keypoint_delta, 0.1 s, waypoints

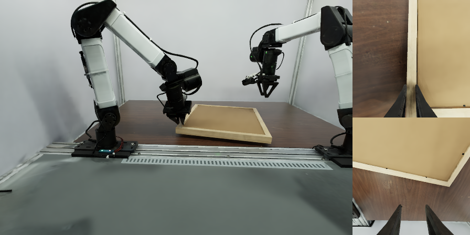R 418 170 873, 0 100 0, 2 0 100, 44. L 19 256 722, 17 88 45, 96 -6 -26, 18. Camera 303, 0 31 95, 100 0 0

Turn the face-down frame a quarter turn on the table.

R499500501501500502502501493 L515507479446500521470495502
